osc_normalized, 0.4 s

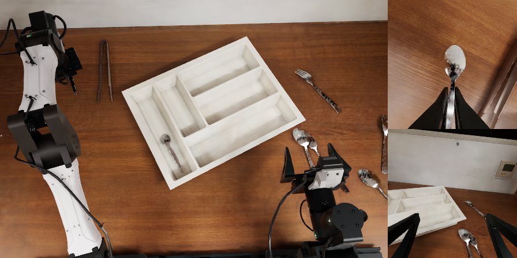R 243 -238 196, 100 4 -8, 4 -99 10, 94. L 555 393 56, 28 11 -95, 41 -91 1, 10. Camera 27 35 894, 37 -2 -93, -3 -100 0

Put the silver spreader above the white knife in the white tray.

[0.000, 0.000, 0.000, 0.000, 0.000, 0.000, -1.00, -0.146, -0.270, 0.155, -0.022, 0.045, 0.000, 1.00]
